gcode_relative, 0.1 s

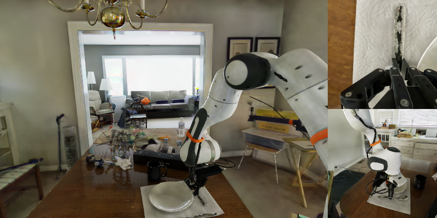R 499 -198 18, 0 1 -100, 53 85 1, 12. Camera 138 536 611, 60 -78 -18, -79 -61 -1

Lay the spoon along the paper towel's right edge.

G91 G1 X6.4 Y-2.8 Z6.9 A-0.1 B0.1 C4.8 S0.0
